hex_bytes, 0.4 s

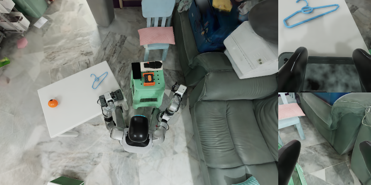R 343 890 375, 45 28 85, 88 -1 -47, 78. L -260 1029 352, -32 48 82, 93 0 37, 60. Camera 1549, 1 94 34, 100 -1 0

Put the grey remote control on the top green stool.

800800800800800800000797836AB880857E8053CA
